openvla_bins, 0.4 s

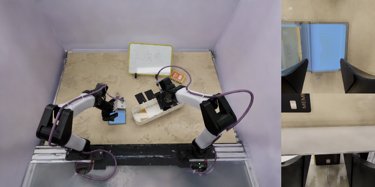R 159 69 1031, -10 15 98, 92 -37 15, 63. L -164 128 988, 55 43 72, 5 84 -54, 63. Camera 957, 1 -49 -87

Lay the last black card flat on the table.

129 131 132 128 128 128 186 128 128 128 128 128 128 184
